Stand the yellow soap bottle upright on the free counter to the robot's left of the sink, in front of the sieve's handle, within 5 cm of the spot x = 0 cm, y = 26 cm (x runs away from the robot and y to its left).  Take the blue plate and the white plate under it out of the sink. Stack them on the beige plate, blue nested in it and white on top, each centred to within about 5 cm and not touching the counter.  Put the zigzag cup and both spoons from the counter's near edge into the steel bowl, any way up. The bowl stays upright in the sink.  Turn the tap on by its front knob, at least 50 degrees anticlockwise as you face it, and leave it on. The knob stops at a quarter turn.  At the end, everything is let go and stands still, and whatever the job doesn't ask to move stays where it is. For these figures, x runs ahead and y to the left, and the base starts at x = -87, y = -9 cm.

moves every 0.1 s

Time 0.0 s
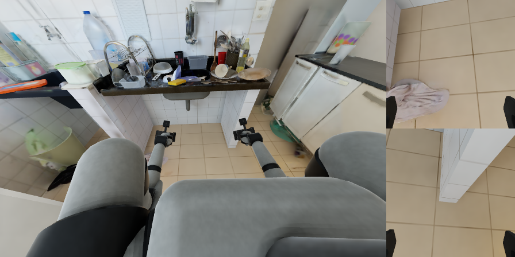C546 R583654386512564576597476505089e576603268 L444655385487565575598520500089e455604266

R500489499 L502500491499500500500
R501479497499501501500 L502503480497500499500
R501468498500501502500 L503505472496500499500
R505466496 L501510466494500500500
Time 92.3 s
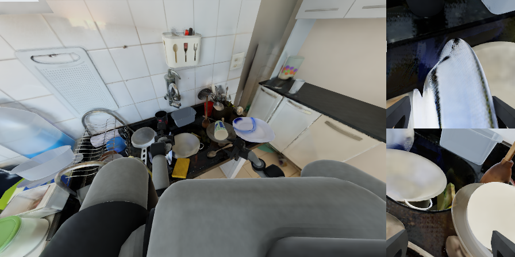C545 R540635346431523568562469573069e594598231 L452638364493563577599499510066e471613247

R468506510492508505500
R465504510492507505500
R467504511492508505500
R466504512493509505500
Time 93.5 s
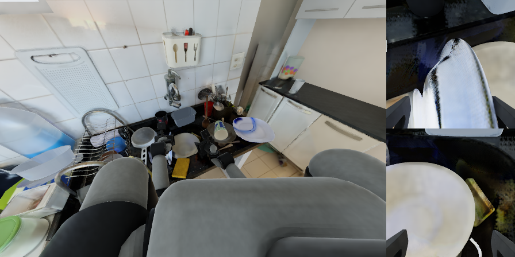C545 R505646362455544577586500551069e561611248 L452638364493563577599499510066e471613247

R482517519489506494500
R483511512492504496500
R487505514494502496500
R493513515492502493500
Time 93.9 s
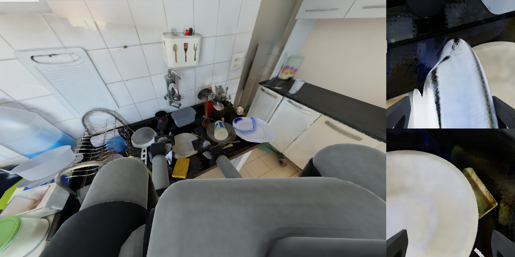C545 R500652369463557574589499545069e554610257 L452638364493563577599499510066e471613247

R492515514491502493500
R494504509496501497500
R496504508496501497500
R497509507495501496500
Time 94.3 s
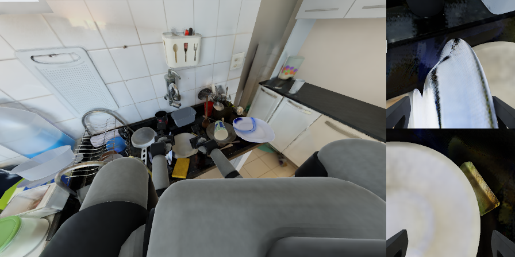C545 R498655373469565569590496544069e549607265 L452638364493563577599499510066e471613247

R497510506495501496500
R498504507497501497500
R499505506496501497500
R499507504496501498500
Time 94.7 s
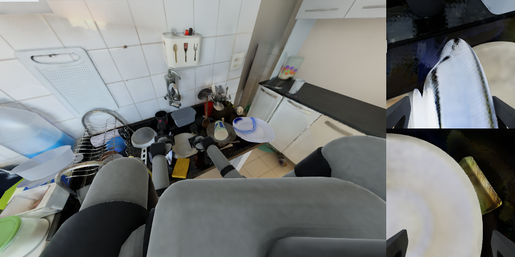C545 R497658376473570566590494543069e545605270 L452638364493563577599499510066e471613247

R499506504497501498500e488496505
R499506504497500497500e487496506
R497505500496500499500
R497505497497500501500
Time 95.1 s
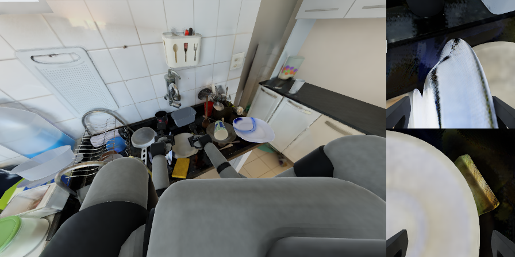C545 R497659378476572565590491542069e542604272 L452638364493563577599499510066e471613247

R499503498
R500504497
R499504497
R499504497
R499503497
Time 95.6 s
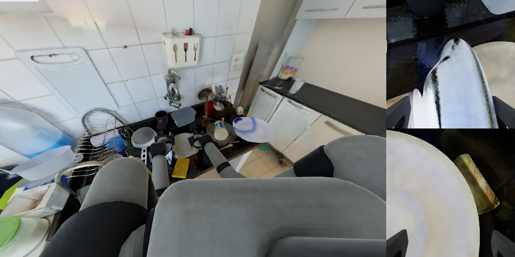C545 R497659378476573565590492542069e542604273 L452638364493563577599499510066e471613247

R500501498
hold
hold
R500502501
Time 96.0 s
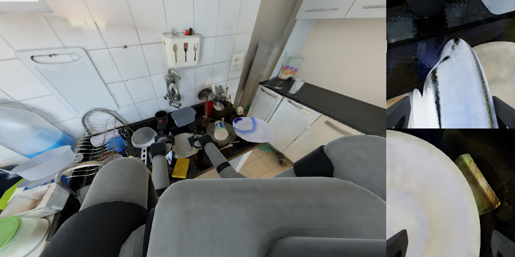C545 R497659378476573564590492542069e542604273 L452638364493563577599499510066e471613247

R500505503
R499506502
R498505501
R498503503
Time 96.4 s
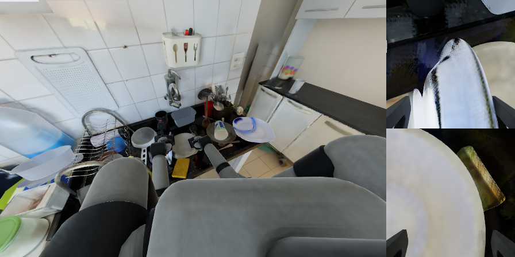C545 R497663377476573564590493542069e541603273 L452638364493563577599499510066e471613247

R499504504
R499505504
R498504504
R498501504
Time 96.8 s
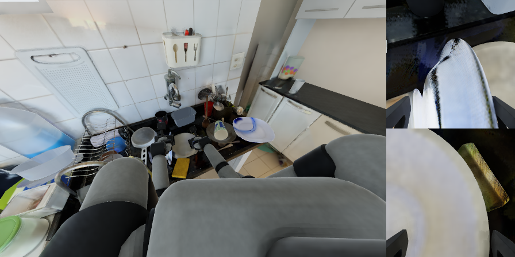C545 R497666378476574563590493542069e540602275 L452638364493563577599499510066e471613247

R499501504
R499503504
R499504504
R498504504
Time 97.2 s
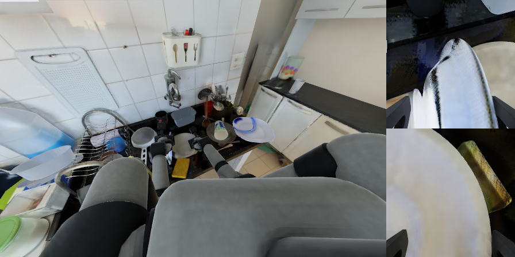C545 R497668379476574563590493542069e539602276 L452638364493563577599499510066e471613247

R498503504
R497503504
R497503503
R496500501
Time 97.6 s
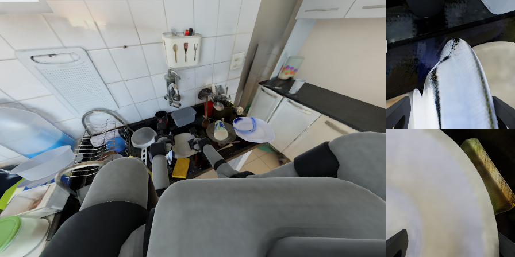C545 R496670380476574563590493542069e538600278 L452638364493563577599499510066e471613247

R495498500
R495497500
R493498498
R494498498
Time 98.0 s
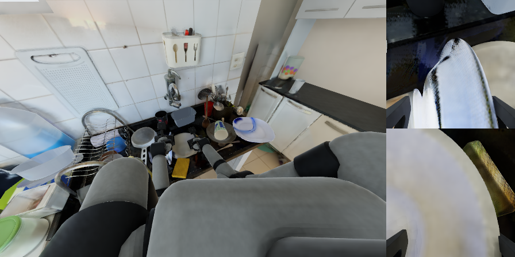C545 R495670380476573564590493542069e538600278 L452638364493563577599499510066e471613247

R493498498
R492497498e493500496
R492497498e492500496
R493498497
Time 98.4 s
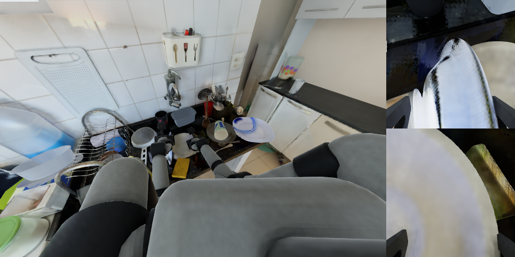C545 R493669379477573564590491542069e536600277 L452638364493563577599499510066e471613247

R497498500
R498498501
R498498500
R499498501
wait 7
R499499499
hold
R498500498
R497500499
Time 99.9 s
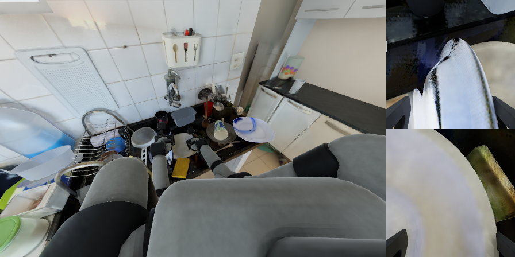C545 R492669379476573564590492542069e536600277 L452638364493563577599499510066e471613247

R497500499
R497499499
R498500498
hold
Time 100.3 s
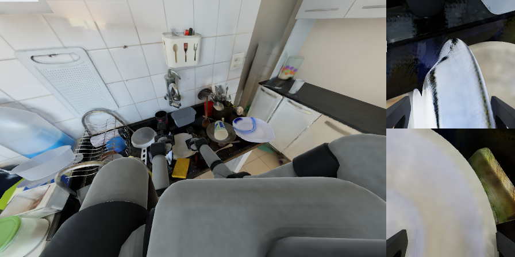C545 R491669379476573564590493542069e535600277 L452638364493563577599499510066e471613247

R499501498
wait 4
R501500499
R502499499
R506490494
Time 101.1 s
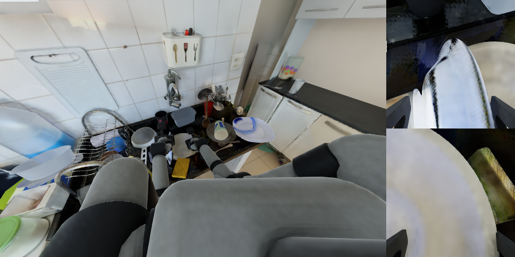C545 R492668379476573565590492542069e536601276 L452638364493563577599499510066e471613247

R508480491
R510469489503500500470
R512463486504499499470
R515458484508498498483
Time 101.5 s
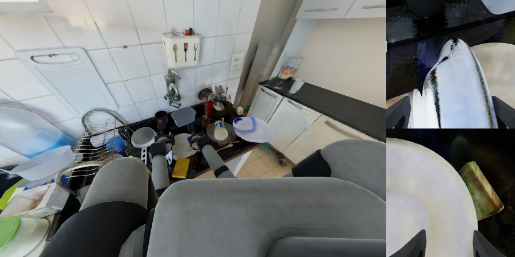C545 R494653375475568569590490542038e541606267 L452638364493563577599499510066e471613247

R517456486511498497500
R526465481510499500500
R534474476508499502500e527511460
R536487473504500503500e524508460
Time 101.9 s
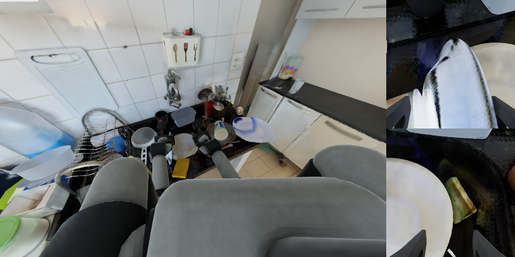C545 R503638367473558577590486542038e550610254 L452638364493563577599499510066e471613247

R534496474501501505500
R532496476501500505500
R520496486
R520496487501501503500
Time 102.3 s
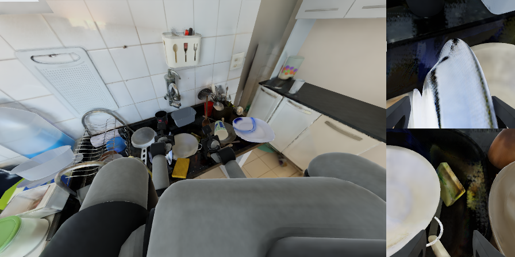C545 R513638359471556578590490542038e557612243 L452638364493563577599499510066e471613247

R526492484501502505500
R531491483501502504500
R530495484500503504500
R533494487499505504500
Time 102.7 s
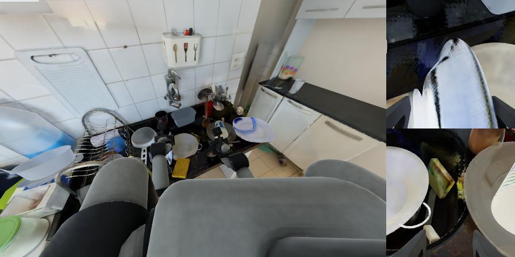C545 R525635353470553580593497537038e560611233 L452638364493563577599499510066e471613247

R526494491499504502500
R526494496498506501500
R533496499496510501500
R525495501498507500500
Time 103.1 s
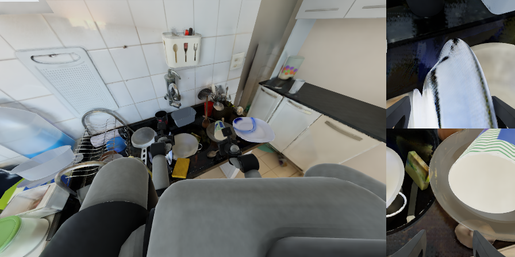C545 R536634351477555580596499528038e559611229 L452638364493563577599499510066e471613247

R519494506498508500500
R523497509496510499500
R526496511496511499500e496502515
R516495508499506499500
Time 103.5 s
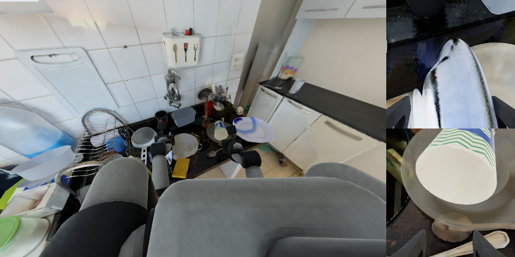C545 R543635352485560579599502517038e556612231 L452638364493563577599499510066e471613247

R513495508499505499500
R515498507498506498500
R516496508498506498500
R513495507499505499500
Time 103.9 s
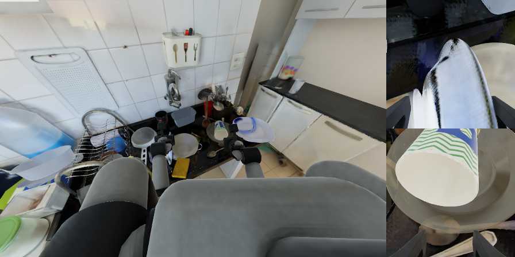C545 R547635354491562578599502510038e554612235 L452638364493563577599499510066e471613247

R512496506499504499500
R512498505499504498500
R512497505499504498500
R512497505498504498500
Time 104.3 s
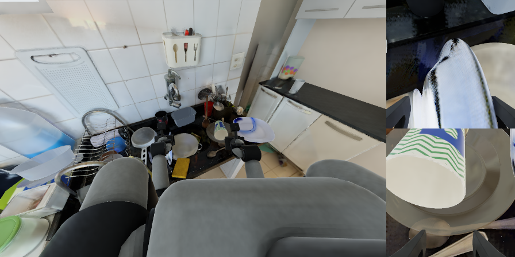C545 R549635355494564577600502506038e553612237 L452638364493563577599499510066e471613247

R510496505499503498500
R507495504
R506496502
R506497502
R506497502
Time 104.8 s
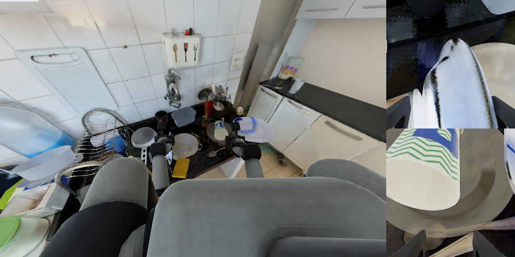C545 R551635356496564576600501504038e553613238 L452638364493563577599499510066e471613247

R506497502
R504497502
R502498501
hold
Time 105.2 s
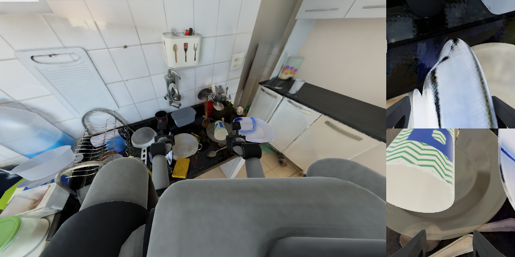C545 R552634356497564577600500504038e553613239 L452638364493563577599499510066e471613247

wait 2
L501501500498499500494
L503502500496498500494
L504503501494497499485
L506502502493497499488
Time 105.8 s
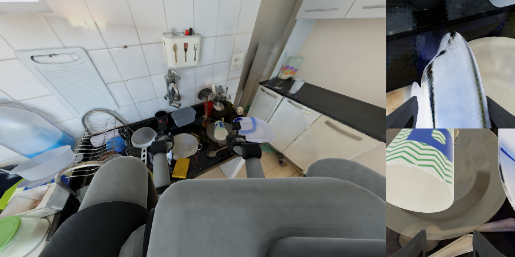C545 R552634356497564577600500504038e553613239 L452639364492567574599499512054e472612248

L505502502494497500495
L505503501493496500489
L506505501492496499489
L505503502494497499495
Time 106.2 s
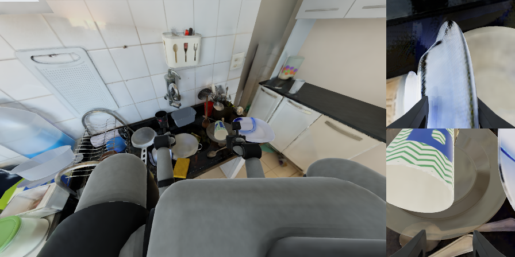C545 R552634356497564577600500504038e553613239 L454641364489575566598499518036e474612254

L503500502497498500496
L502499502498499500500
L501498502498500500494
L500497502
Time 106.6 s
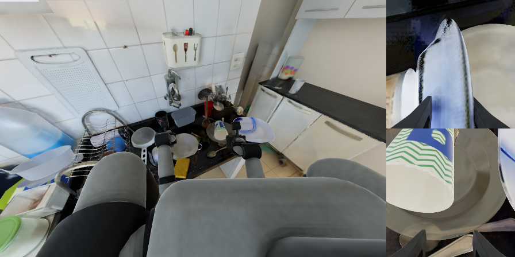C545 R552634356497564577600500504038e553613239 L455641364489577563598499518029e475611256

L499496503500499500495
L498495503
L499495503
L499495503
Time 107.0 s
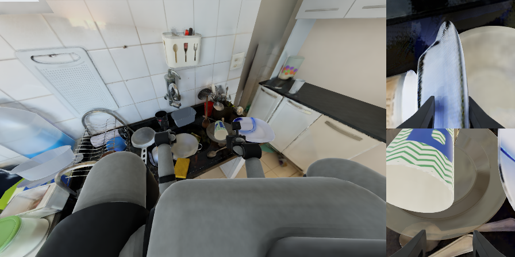C545 R552634356497564577600500504038e553613239 L455640365489577563598499519025e475611257

L498495502
L497496502
L496496502500500500495
L495496502500500500495
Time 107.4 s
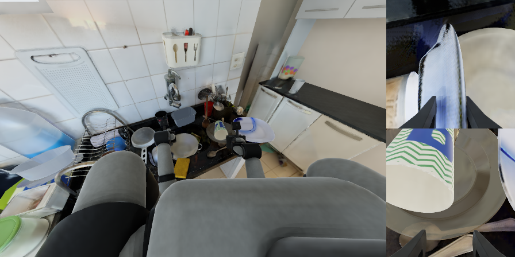C545 R552634356497564577600500504038e553613239 L454639365488577563598500519022e475611258

L496496501
L498498501
hold
hold
L499498501
L499498501
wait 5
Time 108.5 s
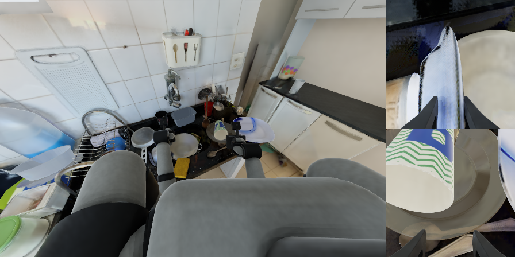C545 R552634356497564577600500504038e553613239 L453639365488577563598500519020e475611259

hold
L501499500
L501498500
L502498500
L502499500
L502499500499500500495
L503499500500500500495
